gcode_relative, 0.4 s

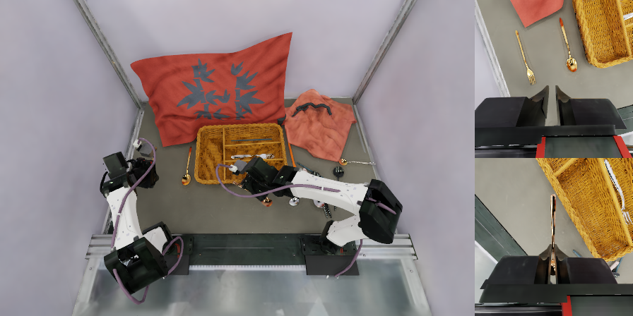R 175 -32 105, 28 45 -85, 84 -54 -1, 4. L 236 355 137, 68 -19 -71, -26 -97 1, 15. Camera -165 -2 963, 50 4 -86, 0 -100 -4

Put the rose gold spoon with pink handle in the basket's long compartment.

T1 G91 G1 X-0.1 Y-0.7 Z-4.3 A-0.2 B0.3 C-0.1 S0.0
T2 G91 G1 X0.0 Y0.0 Z0.0 A0.0 B0.0 C0.0 S15.1
